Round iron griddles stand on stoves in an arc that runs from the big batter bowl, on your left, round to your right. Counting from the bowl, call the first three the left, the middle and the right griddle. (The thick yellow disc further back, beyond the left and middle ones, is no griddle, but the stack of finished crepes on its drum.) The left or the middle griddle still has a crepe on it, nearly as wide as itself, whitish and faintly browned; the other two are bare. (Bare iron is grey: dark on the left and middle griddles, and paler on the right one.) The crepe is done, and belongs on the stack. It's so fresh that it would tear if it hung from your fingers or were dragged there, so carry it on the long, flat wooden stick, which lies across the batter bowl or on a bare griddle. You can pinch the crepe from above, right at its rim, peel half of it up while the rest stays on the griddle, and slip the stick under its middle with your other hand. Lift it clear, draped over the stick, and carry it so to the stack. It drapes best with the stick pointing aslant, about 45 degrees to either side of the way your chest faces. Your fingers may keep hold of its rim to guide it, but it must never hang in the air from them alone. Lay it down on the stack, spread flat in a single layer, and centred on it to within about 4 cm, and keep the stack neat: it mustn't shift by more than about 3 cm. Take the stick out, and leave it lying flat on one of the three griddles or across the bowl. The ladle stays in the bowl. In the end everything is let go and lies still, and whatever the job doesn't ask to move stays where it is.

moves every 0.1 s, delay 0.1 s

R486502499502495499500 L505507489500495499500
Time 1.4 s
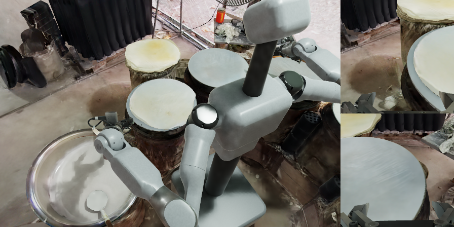C551 R627723547441559555567499574088e708683422 L441722419492557582600502509088e512689294

R472503499503490498500 L511514478500491498500
R464505497503488497500 L514519472499489497500e548483490
R464506497504488497500e501482526 L513518473499489498500e546474492
R469506497503489497500e500482523 L512517475498491498500
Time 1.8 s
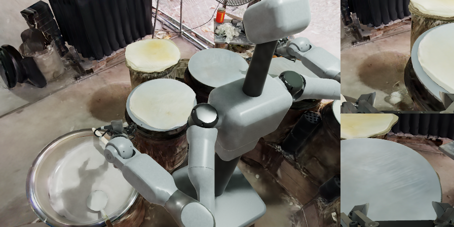C551 R617724546436558549557494582088e708681429 L444726410482557580598500521088e525687291

R470505497502489497500 L510515475498491497490
R467503497504488497500 L507514473498491497490e533480500
R471503498503490497500 L505512476498492498493e526475500
R471504497503489497500 L505513475497492498492
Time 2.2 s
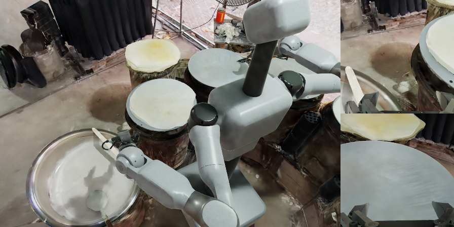C551 R603725545431559541543487590088e707676439 L447732400474559576594498534079e540680291

R468503497504488497500 L506514473498491497493
R472504497503490497500 L504512476498492497495
R472501494503489497495 L504512474498491498492e523478505
R469498491504487496495 L505514470497489498493e526476507
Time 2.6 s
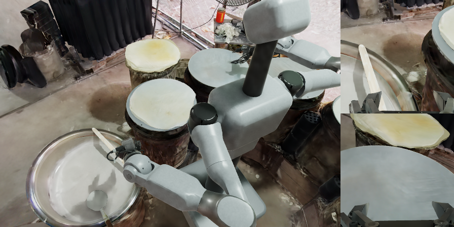C551 R591726543427560533527481594087e705674449 L449736390467562571589496545071e551675293

R476496493503490497500 L506513475497492497500
R476492492503490497493 L506512477498492497493
R473489490504488496494 L505514471498490497493
R477489491504490497500 L504512475498492498495
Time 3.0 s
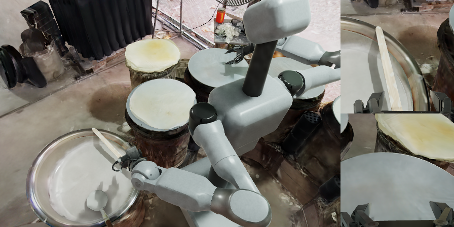C551 R580725539426563523510476597080e702673458 L451741379460566564582495557062e560668295

R481491493504492497493 L503509480498494498493e512488505
R480492491503491497493 L503508482498494499495e509487505
R480490491503491498495 L503509483498494499500
R485492494503494498500 L503507487499495498500
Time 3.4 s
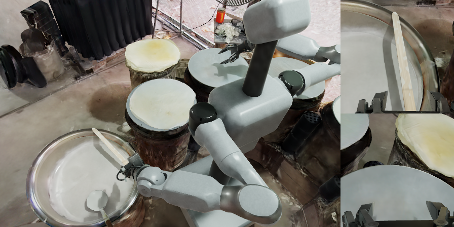C551 R571722534426565516496471596072e698672465 L452745371456568558576495564055e565665298

R489493496502495498495 L502503494
R490495495502495499495 L501501497
R492495498502497499500 L500501499
R494496498501498499500
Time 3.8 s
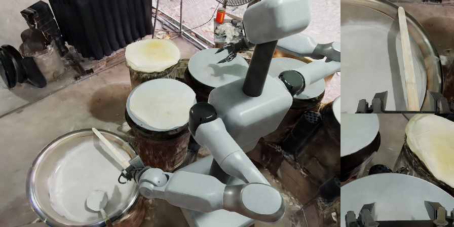C551 R567720532426566513488469594067e696671469 L452746369455569556574494567055e567664299

R495496498501497499500 Le498494500
R496497498 Le498494500
R495496499501498500500
R495496498
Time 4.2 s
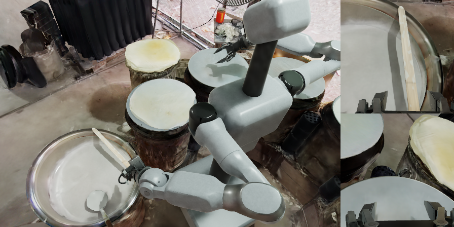C551 R565719531427567511485468594066e695670471 L452746368455569556574494567055e567663299

R496497499501498499500
R498498499
R499498501
hold
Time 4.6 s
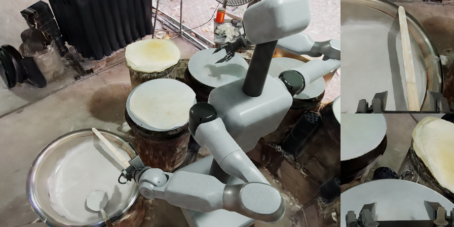C551 R563718530427567510483468593066e694670473 L452746368455569556574494567055e567663299

hold
R488496497502495499500 L504504497
R476494492504490498500 L509508494500500501500
R468492490505486498495 L512511492
R467492490505486498495 L513511492499499501500
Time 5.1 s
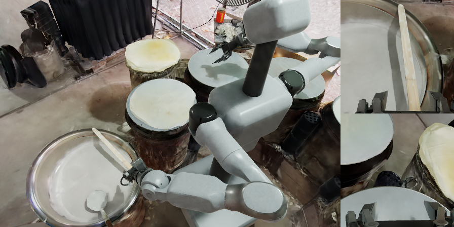C551 R557717528427569505473465590066e690668478 L454748367454569556574495567055e569663300

R475493494504490498500 L510509494
R475493493504490498500 L511509495e505488504
R470493492505487497500 L512511494e500479503
R474494492504489498500 L511511492
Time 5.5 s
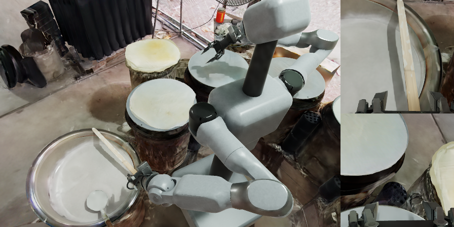C551 R545714524430571497456461581062e681664487 L458752365453568556574497567055e572661302

R477495489505490498494 L511512494499499500500
R475498483505488496494 L511512494
R478498484504489496500 L511511495
R488502481504492496494 L508509496499500500500
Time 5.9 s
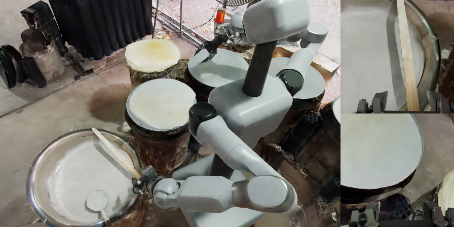C551 R535713518434575490442458570057e671661495 L463756362452569555574497568055e572656303

R493507472504493494495 L507509496
R493511463504492493500 L508510496499499501500
R496512462504493493495 L508511496e497492500
R499513463504494493495 L509511498
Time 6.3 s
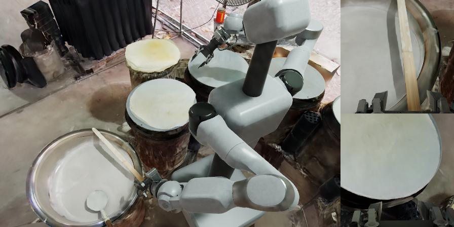C551 R532716507442580489432459561051e665657498 L465760361451569554573499568055e572654303

R499513462504494493500 L508511498
R500509475503496495500 L504506498
R500508476503496495500 L504506499e491492498
R500511471503495494500 L505509499e489490497
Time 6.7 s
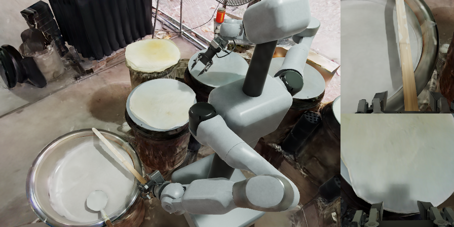C551 R531720495449586490425462555047e660654500 L468763360451569553573499568055e571653303

R500513462504493493500 L509512498499500500500
R501509476503496495500 L505507498
R500508476502496495491e484484502 L504506499e492494498
R500511471503496494491e477479503 L505509499e488493496
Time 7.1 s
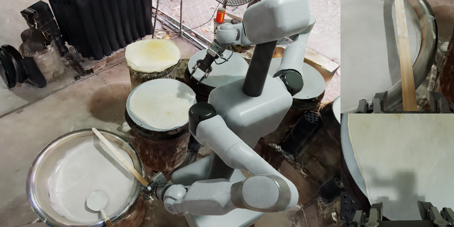C551 R531724484457590491419466548046e654651502 L470767360450569553573501568055e569651302

R500513463504494493494 L509512498
R501509476502496495500 L505507498
R501509477502496496500 L503506499499499501500
R500510473503496495500e472476498 L504507500e489495497
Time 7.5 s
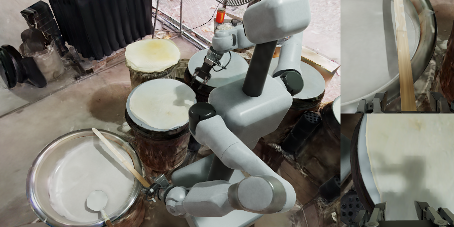C551 R531728473465593493414471542039e644644504 L472770359450569552573501568055e566650301

R500510468503494494500e468470496 L505506501e485492496
R502508478504496495500 L506507500
R501507482502497496493 L503504499
R501506484501497497493e481478492
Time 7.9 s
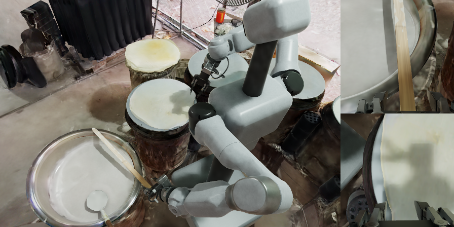C551 R531731463471596495410475536038e634636503 L473773359449569552572502569055e563649300

R500504488501498498495e483474489 Le490494498
R502504492502499498500 Le488493498
R501504492501499498500
R501503493e488480489
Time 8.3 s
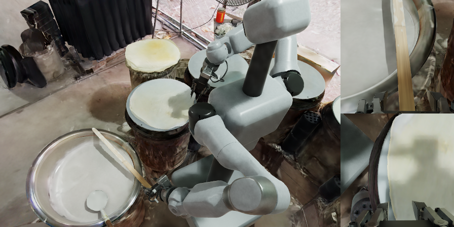C551 R531733459474597496409477533032e627629500 L473773359449569552573502569055e561648299

R500502494501499499500e489475485
R502502497
R502503494500499498500 Le491495499
R501503494e489481487 Le491495499
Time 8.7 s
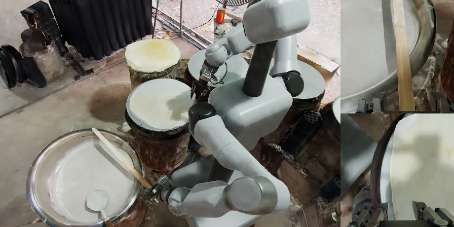C551 R531733456476597497408478532032e624622496 L473773359449569552572502569055e560647299

R500501497e491476483
R501500503
hold
hold
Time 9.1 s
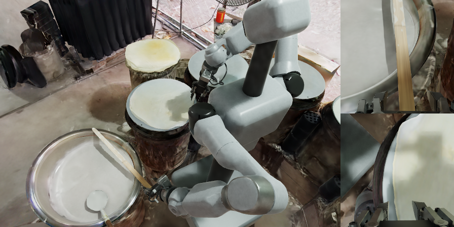C551 R531734455477597497407479532032e621617492 L473773359449569552572502569055e559646299

hold
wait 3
R499502499 L499502500500500500489
R499504499 L499504501499499500489
R499506499e490486488 L499505501499499500493
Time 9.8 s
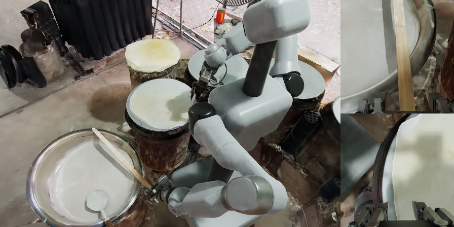C551 R531734455477597497408479532032e621616491 L473773359449569551572502569049e558647299

R499505500e489482484 L500504503
R500504503 L500505502499499501500
R499504501 L500506501
R499505500e491493493 L500505503e493502497
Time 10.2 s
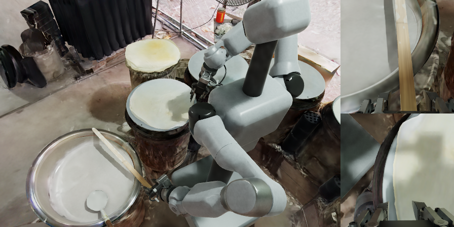C551 R531736455477597497408479532032e618612488 L473775359448569550571504570044e558648298

R499505500e490491491 L499505502e491501497
R499504502 L500505501499499500500
R498505501 L500505501
R498505500 L500505503
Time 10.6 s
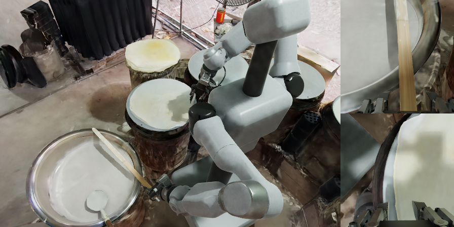C551 R530738455477597497407479532032e615610486 L472777360447570548570504571044e556650297

R499505500e492497496 L500505502499499500500
R498505501e492496495 L499505501e493502497
R498504501 L500505503e491502497
R498504501 L500505502499500500500
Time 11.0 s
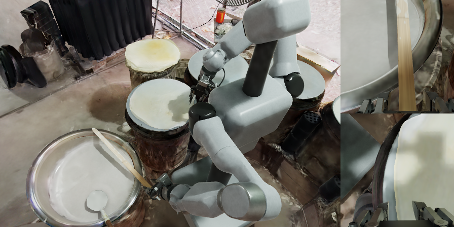C551 R530740454477597497407479532032e613610485 L472779360446570547570505572044e555651297

R499505500 L500505501
R499505500 L500505502499499500500
R498505501 L500505502
R498506501 L500505503
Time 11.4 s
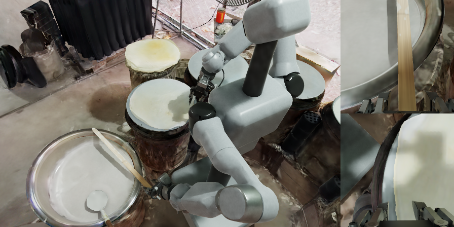C551 R529742454477597496407479532032e611611486 L472781361446571545569506572044e554653296

R498505501 L499505502e492503497
R499504501 L500505500e490502497
R499503502 L500506500
R500503502 L500506499
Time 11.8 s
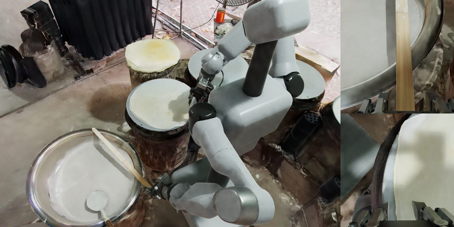C551 R529744454477597496407479532032e610612486 L472783361446571545569506572044e552654295

R500502502 L500505500
R500502501e496498497 L500505500
R500502501e496498498 L500506500
R500502501 L500506500
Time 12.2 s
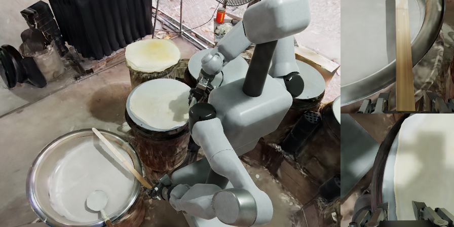C551 R529745454477597496408479532032e609612486 L472784361446571545569506572044e551656294

L500505500e493502498
R500503500 L500503500e492500498
R500504500
R500505500
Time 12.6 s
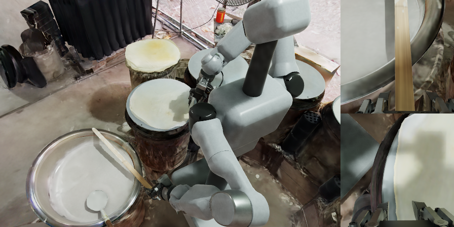C551 R529745454477597497408479532032e608612486 L472786362446571545569506572044e549657294

R500504501
R500504501
R500504501
R500505501
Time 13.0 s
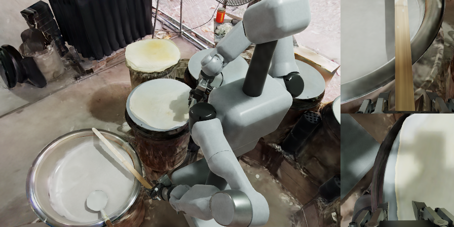C551 R529747454477597496408479532032e607612486 L472786361446571545569506572044e549657294

R500500500
hold
R500500500
hold
R500500500500500500467 L499500499500500500460
R500500500500500500467 L498500498500500500460
R500500499500500500479 L499500499500500500468
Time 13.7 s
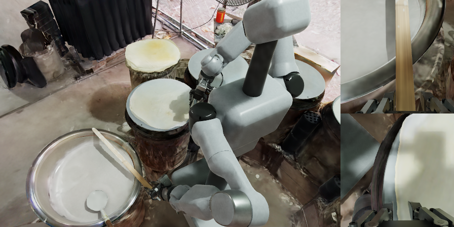C551 R529747454477597497408479532015e607612486 L472786361446571545569506572029e549657294

R500500499500500500491 L499499500500500500475
R500500499500500500491 L499499500500500500475
R500500500500500500491 L499499500500500500475
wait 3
L491491500500504501490
L483482499500508501490
L476475496500511502490
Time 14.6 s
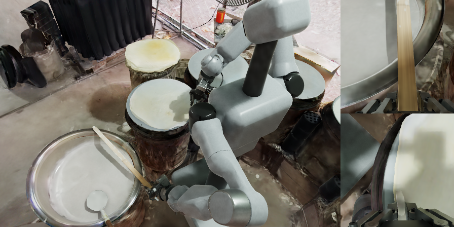C551 R529747454477597497408479532009e607612486 L470784361448571548571506570026e548655294

L474474495499512503490e500490503
L481483495499508502490e513502502
L478481492499507503490
L476478491499510502490
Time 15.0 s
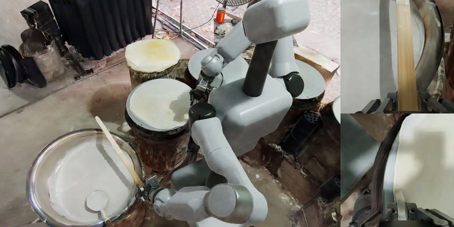C551 R529747454477597497408479532009e607612486 L462775360454570555581507559026e547651294

L476479489498510503490e505506499
L476480487498510503490e511515498
L472477486499509503490
L469476485498510503490
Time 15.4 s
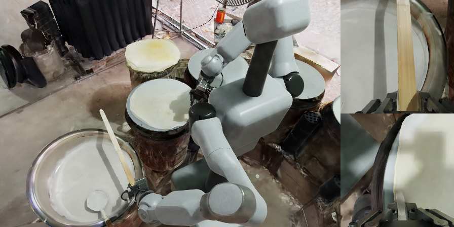C551 R529747454477597497408479532009e607612486 L454767356461570561588510546026e547652294

L472477484498511503490e494514496
L472477483498511503490e497523494
L469476484499509504490
L469476485498510504490
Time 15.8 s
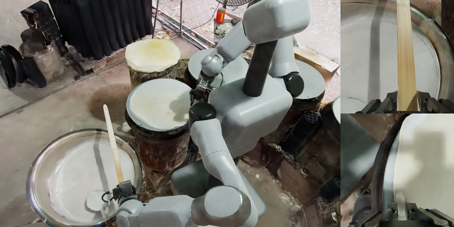C551 R529747454477597497408479532009e607612486 L444758351470570565594513530026e542656293

L471477485498511503490e482519495
L472477484498511503490e484527495
L471473485499512504490
L473472485498514503490
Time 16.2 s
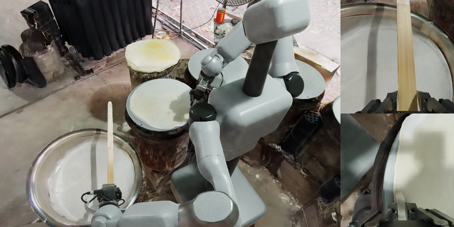C551 R529747454477597497408479532009e607612486 L435748345479571568598516513026e534662291

L480481488498509502490e480513499
L503488494498510502490e497513499
L522488501499514502490
L530490503498515501490
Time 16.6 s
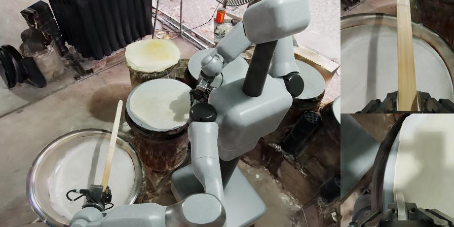C551 R529747454477597497408479532009e607612486 L433741342490572568598519494026e528664290

L533493505497513501490
L531496505498511500490
L532496505498512500490
L534495506498513500490
